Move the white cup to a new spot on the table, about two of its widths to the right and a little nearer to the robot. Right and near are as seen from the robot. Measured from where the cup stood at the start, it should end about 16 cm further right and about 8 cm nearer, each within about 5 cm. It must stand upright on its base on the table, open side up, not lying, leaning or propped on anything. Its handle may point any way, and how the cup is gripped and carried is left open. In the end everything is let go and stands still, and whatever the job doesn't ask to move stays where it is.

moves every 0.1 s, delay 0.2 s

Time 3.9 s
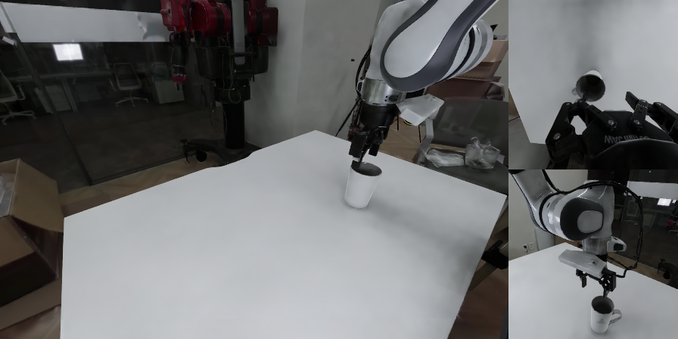C531 R574575375506600504423507436088e606431294

R502500498
R502501498
R502501497
R501500498
hold
hold
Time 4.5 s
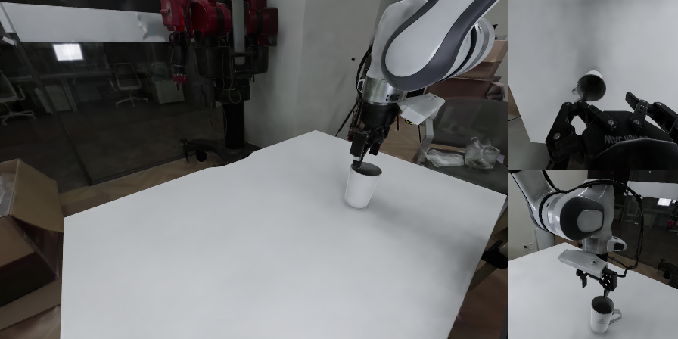C531 R575575375506600504423507436088e606431294

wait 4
R499511500
R498522501
R498531502
R498539503
R499539505
R499537506
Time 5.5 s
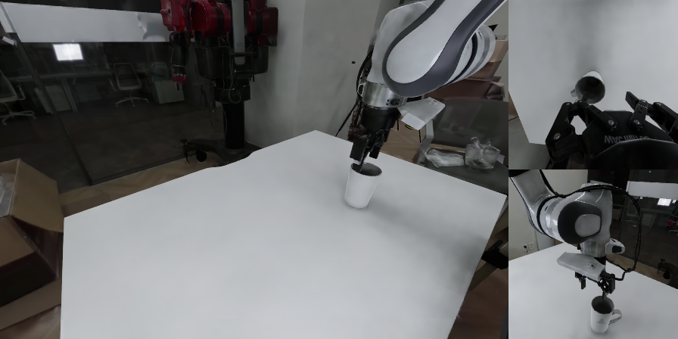C531 R575580374505600505424507436088e605433296

R498529507
R497523508
R496516509500502500460
R496511509500502500460
R496508509500502500460
